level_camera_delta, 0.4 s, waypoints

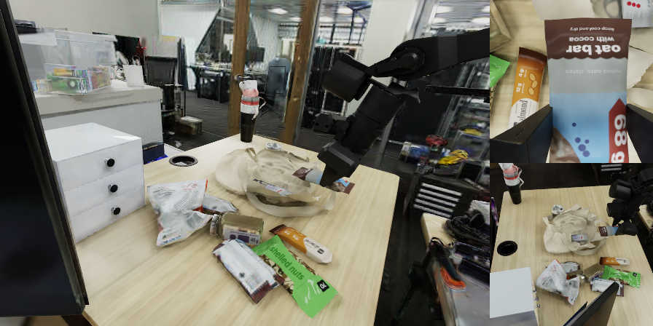R 194 212 457, -26 95 18, 56 0 83, 46. Camera 343, 4 39 92, 100 -10 0

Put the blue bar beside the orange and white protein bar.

R510590470499503500495
